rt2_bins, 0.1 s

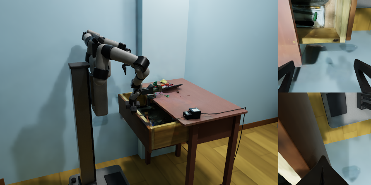R 209 -73 -51, -1 15 -99, -96 26 4, 0. L 327 278 160, 0 0 -100, -100 -1 0, 89. Camera -359 -1634 722, 35 87 -34, 93 -37 0

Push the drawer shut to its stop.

0 132 128 128 128 128 128 255 128 128 128 128 128 128 3
